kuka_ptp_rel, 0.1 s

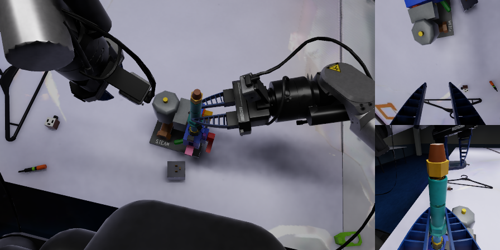R joints -83 -61 83 -78 1 -67 -16, 361 13 250, -28 94 -18, 96 29 0, 24. L joints -105 78 -62 -110 105 98 135, 368 200 293, 21 0 -98, -95 25 -20, 40. Camera 127 -17 776, 36 8 -93, 22 -98 0

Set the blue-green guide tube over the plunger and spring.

R: PTP_REL {A1 0.16, A2 0.05, A3 0.03, A4 -0.01, A5 0.02, A6 0.05, A7 -0.19}
R: GRIP(0.0)
L: GRIP(40.6)
